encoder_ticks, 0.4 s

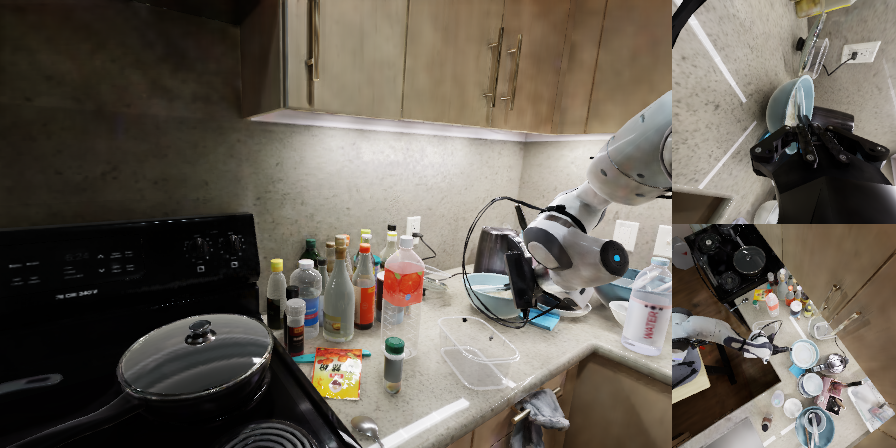R joints -16 53 -9 -77 147 169 -50, 761 -362 131, 80 -28 -53, 50 -17 85, 7. Camera 172 475 490, 89 -42 -20, -42 -91 2
1863,2655,1944,1168,3715,3969,1476,7

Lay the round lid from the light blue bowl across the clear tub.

1788,2457,1967,902,3587,3721,1455,0
